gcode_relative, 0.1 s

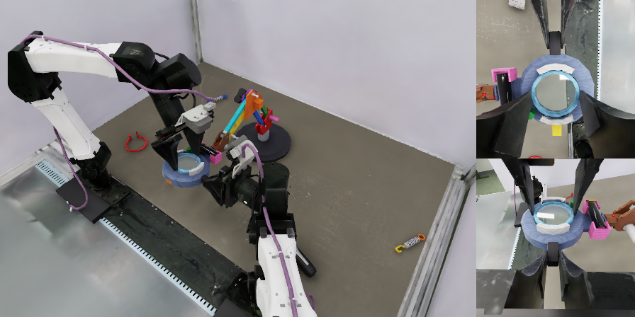R 106 -58 193, 3 100 -6, 99 -4 -16, 16. L 113 20 215, -14 -63 -77, -99 3 16, 69. Camera -230 -399 776, 54 42 -73, 60 -80 -1

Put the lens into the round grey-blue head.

T1 G91 G1 X0.0 Y0.0 Z0.0 A0.0 B0.0 C0.0 S0.0
T2 G91 G1 X-0.4 Y-0.4 Z-0.1 A0.0 B0.0 C0.0 S84.1
